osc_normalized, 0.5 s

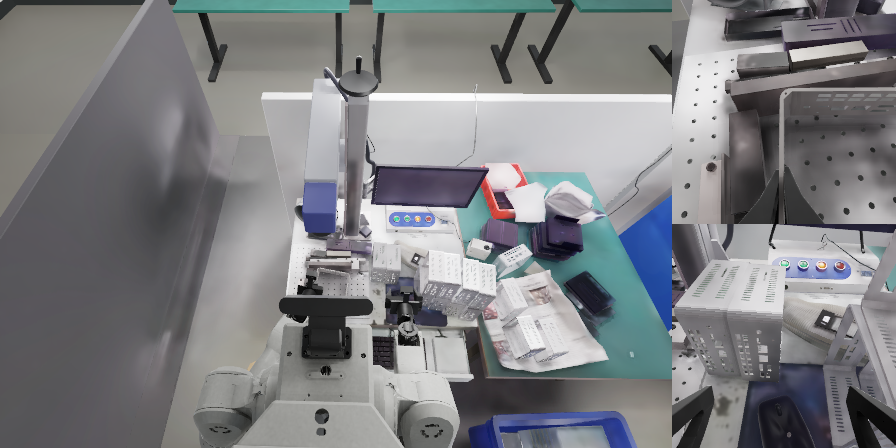R 440 -263 149, 92 -4 -40, -3 -100 2, 89. L 501 84 76, 81 -16 -57, -19 -98 0, 3. Camera -88 -35 1431, 55 2 -84, 2 -100 -1

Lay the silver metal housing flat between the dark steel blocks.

[0.000, 0.000, 0.000, 0.000, 0.000, 0.000, -0.98, 0.054, 0.017, -0.043, 0.038, 0.248, 0.222, 1.00]
